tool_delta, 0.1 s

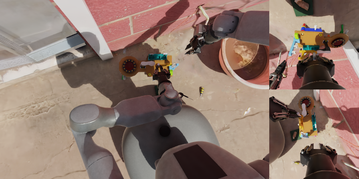R 290 906 266, -23 97 -8, 8 10 99, 25. L 131 910 187, -7 71 70, -100 0 -9, 11. Camera 1142, 0 100 5, 100 0 0

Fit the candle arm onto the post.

R500500500500500500501 L503494502499500500489
